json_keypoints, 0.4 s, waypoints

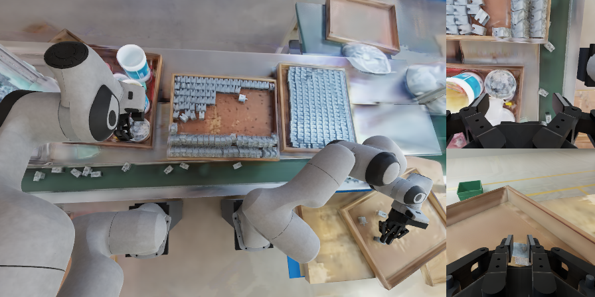R -134 -854 37, -83 24 -49, 28 96 0, 20. L 331 229 315, 0 0 -100, -100 -1 0, 85. Camera 82 0 960, 24 -11 -96, -3 -99 10
{"right": {"points": [-33.5, -883.6, 96.7, -139.3, -873.5, 37.4, -128.1, -835.1, 37.4]}, "left": {"points": [331.1, 229.4, 435.0, 278.2, 229.1, 315.2, 383.2, 229.8, 314.9]}}

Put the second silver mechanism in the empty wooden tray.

{"right": {"points": [-34.8, -882.6, 172.2, -145.6, -890.8, 112.3, -123.8, -816.0, 112.4]}}
